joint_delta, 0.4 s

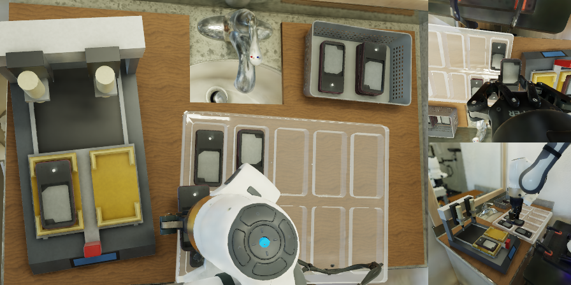R joints 2 -6 11 -159 1 151 5, 368 85 123, -3 -1 -100, -11 99 -1, 54. Camera 435 236 868, 8 -23 -97, 6 -97 23

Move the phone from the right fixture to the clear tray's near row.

R453465443425501558419460
